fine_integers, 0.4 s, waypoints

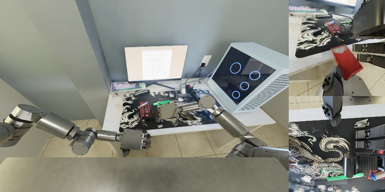R 431 -176 39, 5 -29 -96, -55 -81 22, 59, tips -60 -58 142, -74 -125 141, -51 -145 140, -5 -90 65. L 290 31 46, 41 9 -91, 31 -95 5, 54, tips -57 77 133, -71 149 129, -37 150 126, -11 105 33. Base. Camera 57 -1 696, 69 -1 -72, 0 -100 1
43141,-17636,3882,27497,-8176,1848,5893,-6045,-5791,14233,-7404,-12451,14070,-5107,-14480,13952,-543,-9033,6521,29007,3076,4635,-30080,-4873,-6749,5443,-5685,7701,13267,-7091,14933,12867,-3747,15006,12615,-1093,10457,3252,0,0,0

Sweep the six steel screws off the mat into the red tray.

43150,-17644,3886,27497,-8181,1848,6108,-6010,-5788,14225,-7358,-12367,14032,-5111,-14486,13953,-548,-9020,6475,28390,987,4156,-30034,-4892,-6605,5242,-5683,7632,13313,-7062,14871,12854,-3741,14991,12611,-1099,10458,3231,10,7,0
